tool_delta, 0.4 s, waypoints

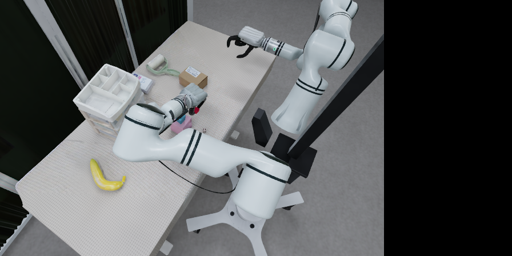R 190 727 848, -66 73 -17, -70 -53 47, 56, tips -19 87 126, -34 133 144, -33 83 87, -45 85 69, -60 80 59. L 14 765 542, 1 100 0, 60 0 80, 22, tips -11 96 115, 6 116 145, 14 81 85, 30 86 76, 47 83 69. Camera 915, 0 86 51, 100 0 0

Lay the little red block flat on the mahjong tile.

R500500500500500500504t500501499i500500500 L532482482500501495488t500500500i500500500
